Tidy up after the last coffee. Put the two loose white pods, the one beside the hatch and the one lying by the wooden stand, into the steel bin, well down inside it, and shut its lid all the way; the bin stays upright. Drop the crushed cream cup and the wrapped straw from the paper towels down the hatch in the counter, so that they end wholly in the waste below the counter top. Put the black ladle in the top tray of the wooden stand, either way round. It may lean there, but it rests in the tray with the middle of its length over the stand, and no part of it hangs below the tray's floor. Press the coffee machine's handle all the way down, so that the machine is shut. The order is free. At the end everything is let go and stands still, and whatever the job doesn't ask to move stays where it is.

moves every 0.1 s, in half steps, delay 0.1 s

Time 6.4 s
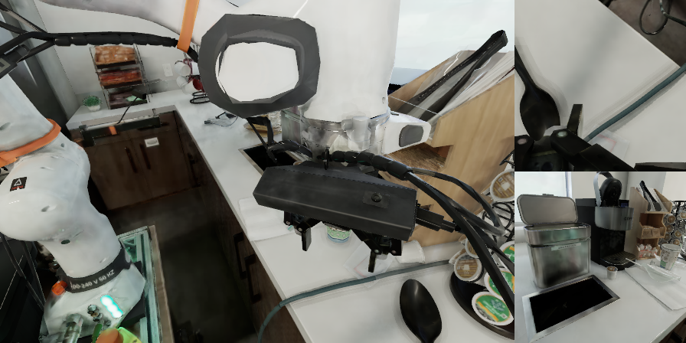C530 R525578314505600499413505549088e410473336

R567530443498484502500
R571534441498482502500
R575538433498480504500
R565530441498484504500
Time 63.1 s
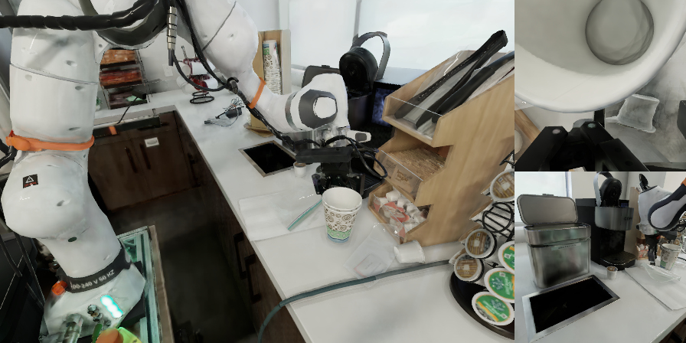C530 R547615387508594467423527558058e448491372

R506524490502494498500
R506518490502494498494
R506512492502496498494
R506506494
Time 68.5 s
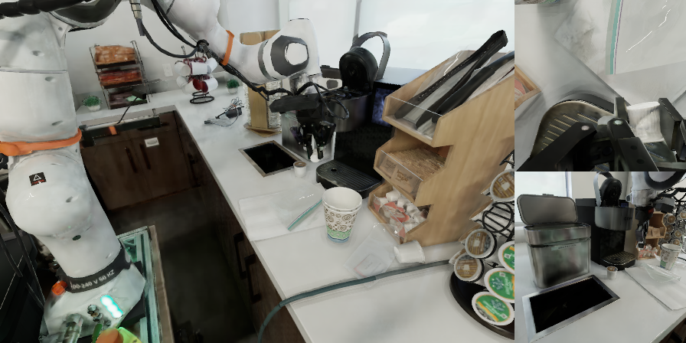C530 R534588417512597481424522561029e433481368

R459506570512510497490
R452506580514510497490
R461504562512510499490
R459504564512510499490
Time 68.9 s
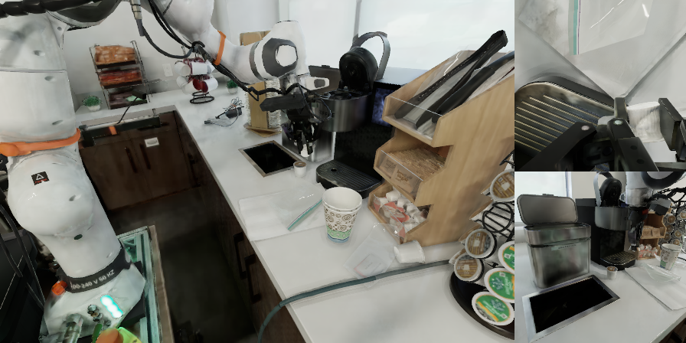C530 R529588428514598486425520563029e431481370

R459504568512510499490
R454506580512510497490
R461506564510510498490
R459508566510510498490
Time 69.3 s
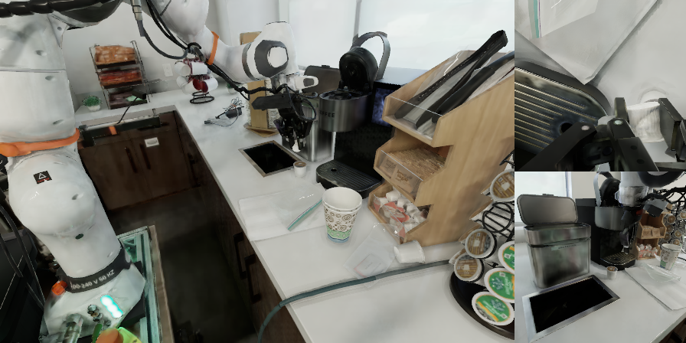C530 R523589438515598491426517565029e430481371

R461510570512510499490
R456512580514510499490
R465512564510510498490
R465518568510510498490
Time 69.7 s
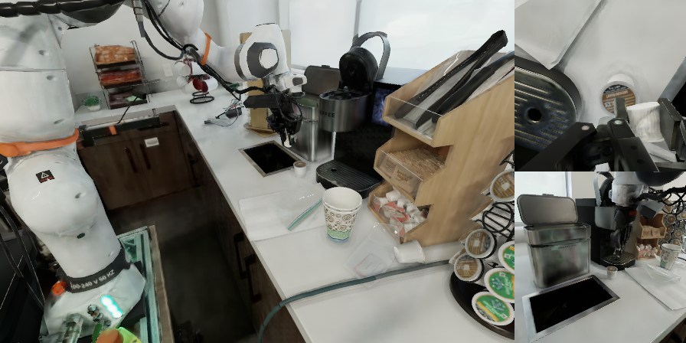C530 R517589448516599496428515567029e429481372

R467526575512510499490
R464532584512510499490
R473532569510508500490
R475542571510508500490
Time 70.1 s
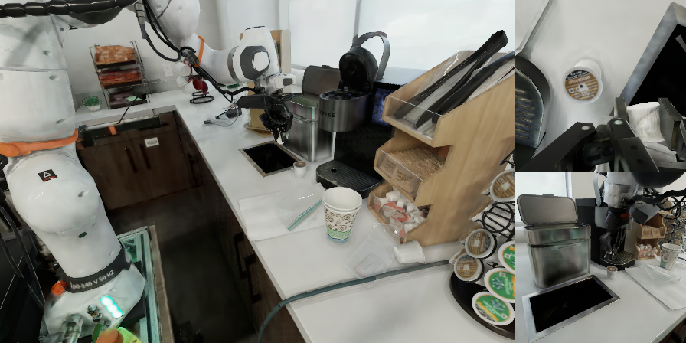C530 R512590458518598501429512569029e428481374

R481550575510510500490
R478558583512510501490
R485548569508510500490
R491556566508508500490
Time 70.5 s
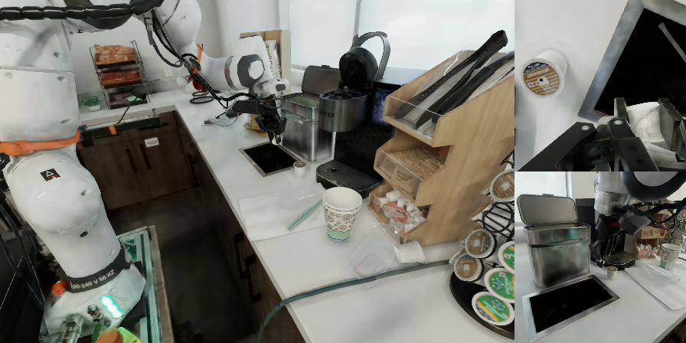C530 R507595467518598505430509571028e429483378

R499556562508508500490
R503558560506508500490
R505556556506508500490
R506550550504508500490
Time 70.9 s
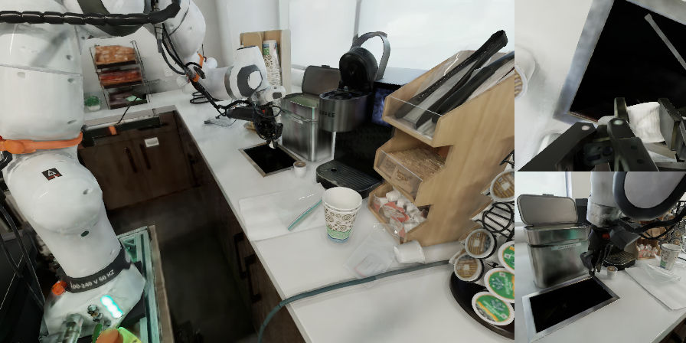C530 R505602474519598509431507572028e431486382

R508538540504506500490
R508532536502506500490
R509528532502506498490
R507526532502506498490
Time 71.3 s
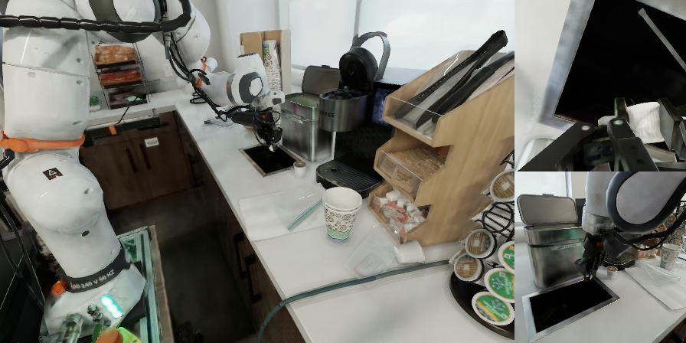C530 R505607477519598510432505573028e433489385

R505528532502506498490
R507528530
R507530528
R509528526
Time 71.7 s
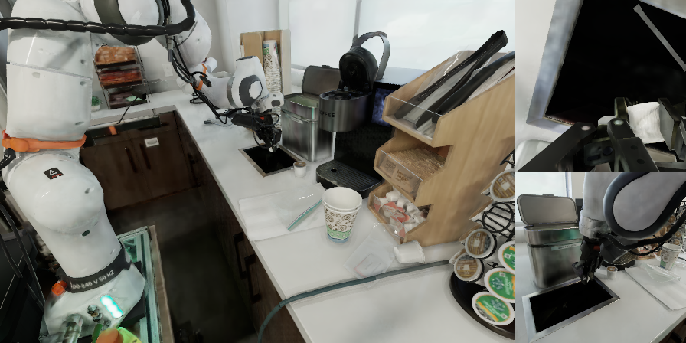C530 R505609480519598511432505573028e434490387

R509522524
R511518521
R511514519
R509514516
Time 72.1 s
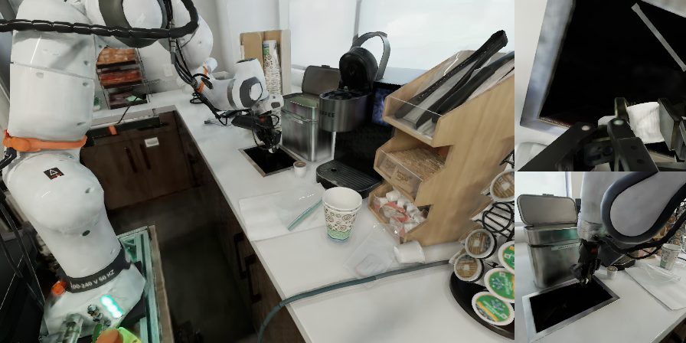C530 R505610481519598511432505573028e434491388

R509514514
R509514514
R507512514
R504510510
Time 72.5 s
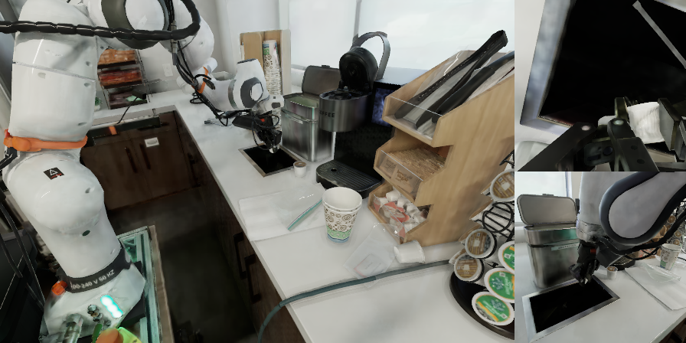C530 R505611482520597511433505574028e435492389

R502506506
hold
hold
R500496496
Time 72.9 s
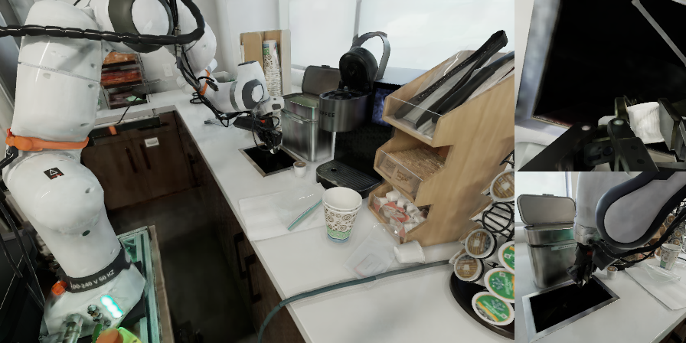C530 R506612483520597511434505575028e436493390

R498496496
R498496494
R498498494
R498498494
R498498496
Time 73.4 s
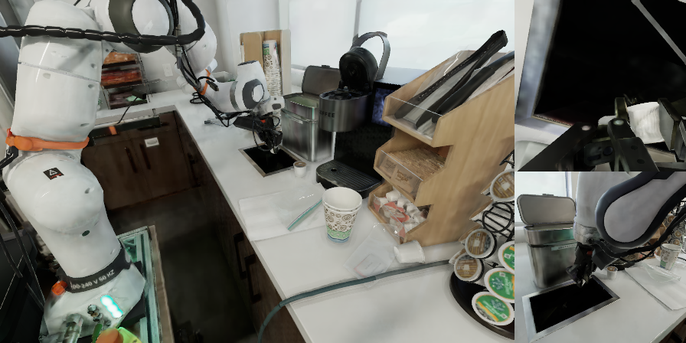C530 R506612483520597511434505575028e436493390

R496498496
R496498496
R498496496
R498496496
R498496496
R498496498
R498496498
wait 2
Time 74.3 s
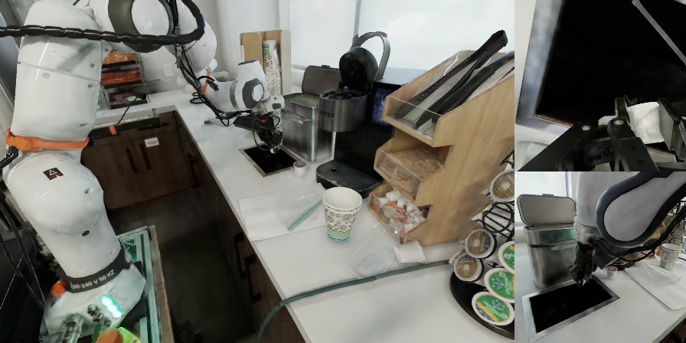C530 R506612483520597511434505575028e436493390

hold
hold
hold
R498502498502500500517
R498502498502500500517
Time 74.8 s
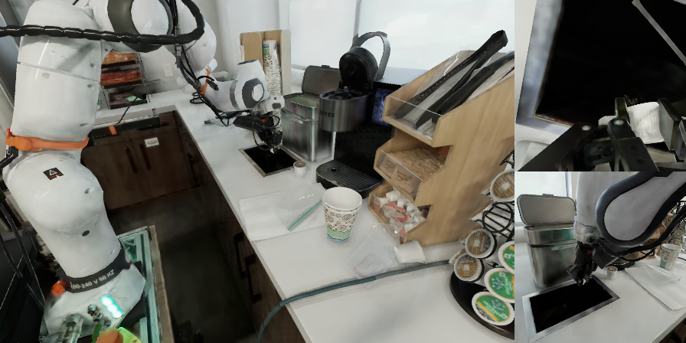C530 R506612483520597511434505575028e436493390

R500500500502500500517
R500500500502500500510
hold
hold
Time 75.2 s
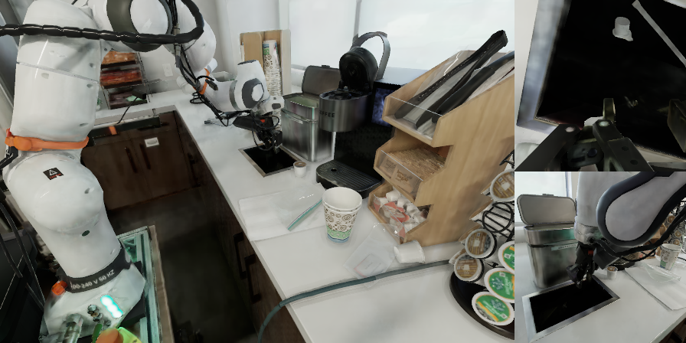C530 R506612482520597510434505575045e436493389

hold
hold
hold
hold
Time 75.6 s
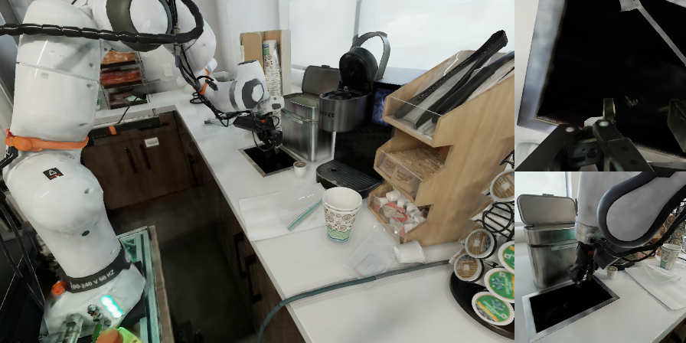C530 R506612482520597511434505575045e436493389

hold
R506490490500508500505
R515478479502516500505
R526458455502532500513
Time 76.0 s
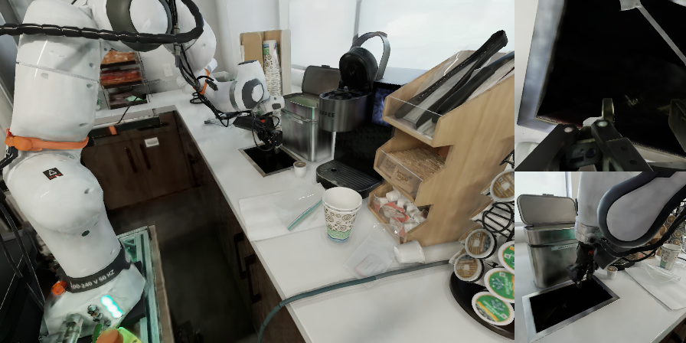C530 R506611482520597511434505575048e435492389

R535440436504546498509
R540432418502554498515
R538430410502558500508
R538442406502560500513
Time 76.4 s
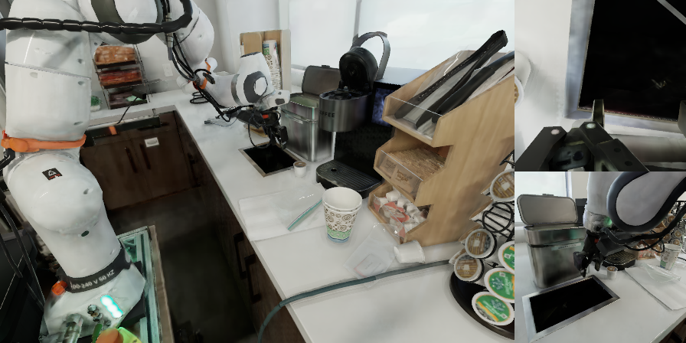C530 R513604475524597510450503587062e434489385

R536458410502558500508
R523476429500544500505
R521494439500538500500
R518504447500534500500
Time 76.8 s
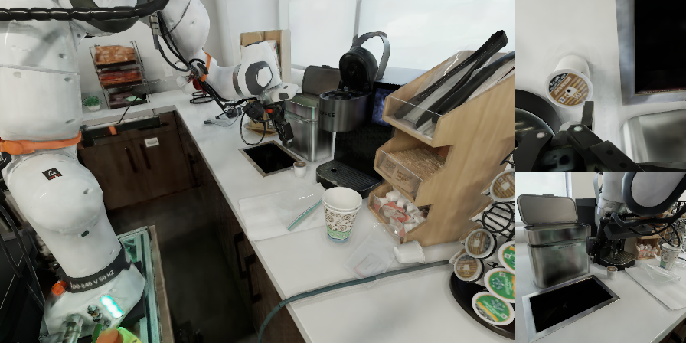C530 R519597463526596507473501596073e431485379

R520508449498532500500
R520508455498528498500
R518504463498524498500
R515502469498520498500
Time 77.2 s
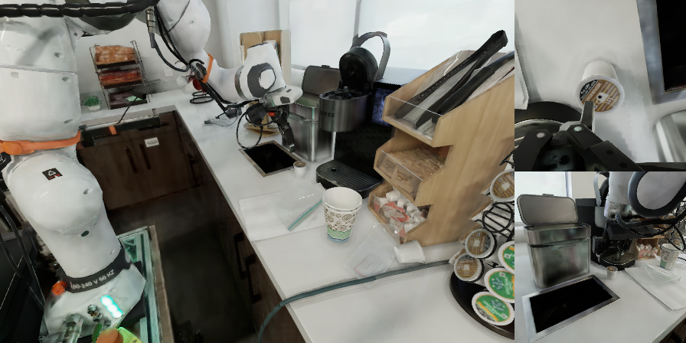C530 R521599456526597504487500599073e431484378

R515500475498516498500
R515500477498516496500
R515500477498514496500
R515502477498514496500
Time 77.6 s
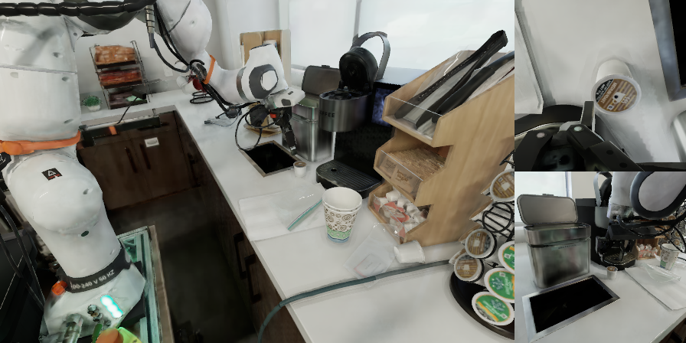C530 R523599453526597502493500600073e431484377

R513500481498512496500
R511498486500510496500
R510496490500508496500
R508496492498506496500
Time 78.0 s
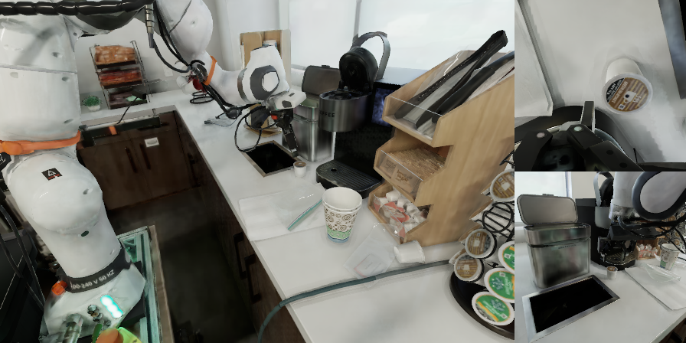C530 R524600451526597501497500600073e432484377

R508496494498504496500
R506496494
R506496494
R506496496
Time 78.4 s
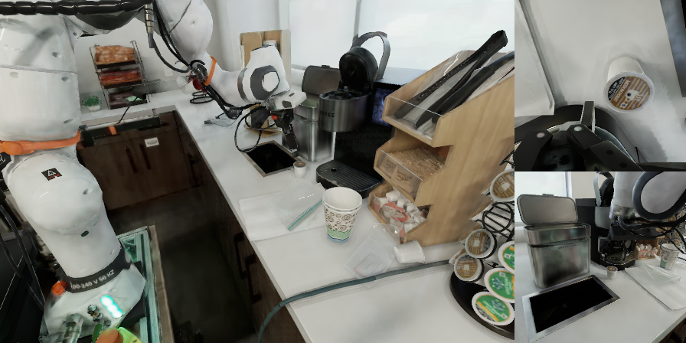C530 R524600451526596501498500600073e432484377

hold
hold
hold
hold
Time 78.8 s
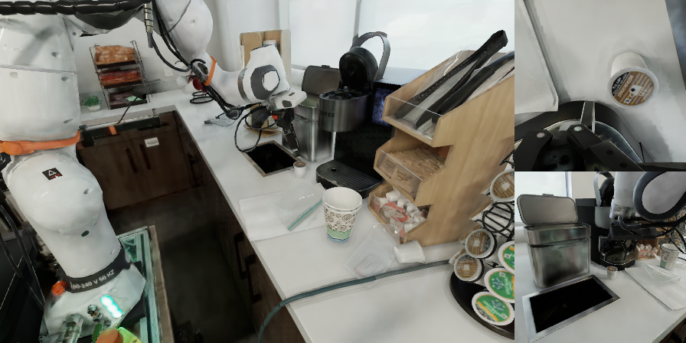C530 R525600450528596500499500600073e431484377

hold
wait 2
R504520498
R508540498
R512554499
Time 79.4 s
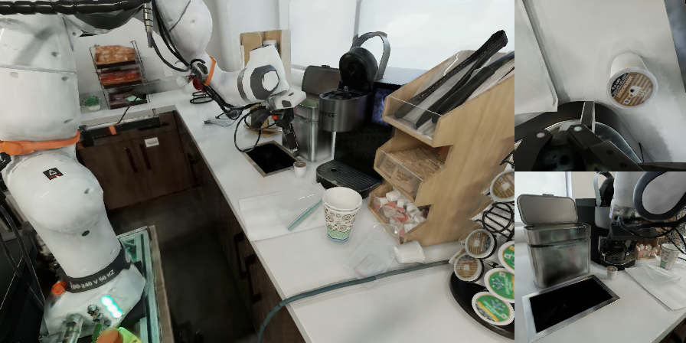C530 R525600450528596500499500600073e431484377

R516560501
R518558503
R518550505
R518542505
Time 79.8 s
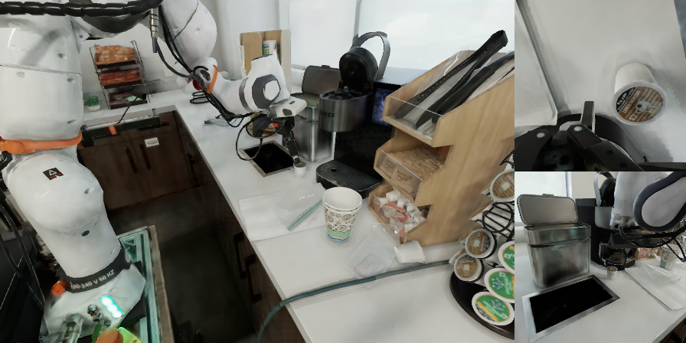C530 R525606449528596500499500600073e433486379

R518530505
R518526505
R520526505
R520528505
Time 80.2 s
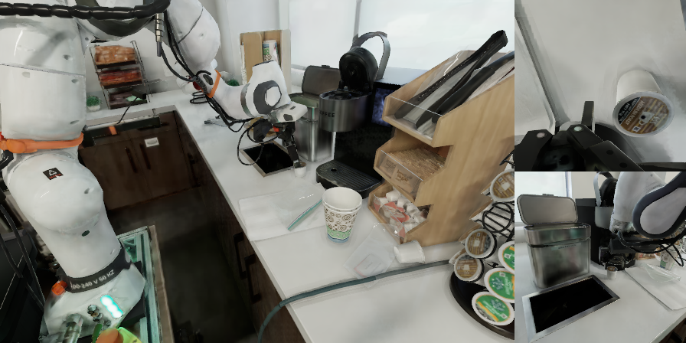C530 R526610449527596500499500600073e435487381

R520530505
R520528507
R520522507
R518518507
